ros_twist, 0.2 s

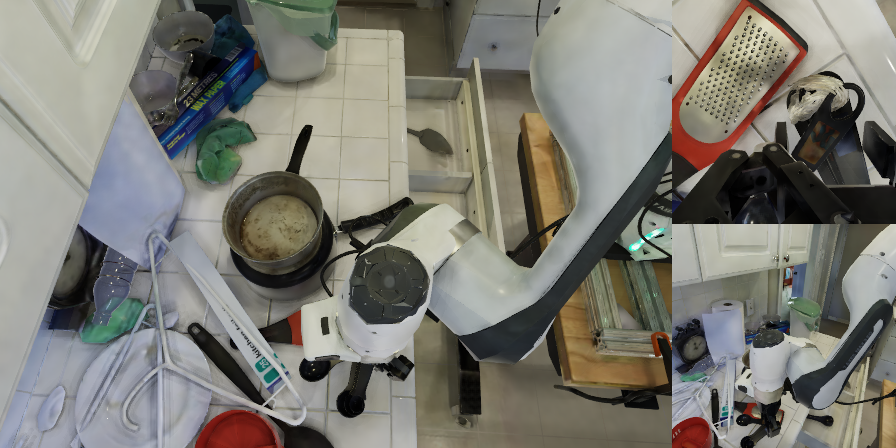R 491 298 60, 1 -2 -100, -83 56 -2, 57. Camera 526 433 755, 3 -46 -89, -100 -7 0

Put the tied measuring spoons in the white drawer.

twist: {linear: {x: -0.104, y: -0.166, z: 0.119}, angular: {x: 0.00, y: -0.01, z: -0.27}}
gripper: {position: 0.016}
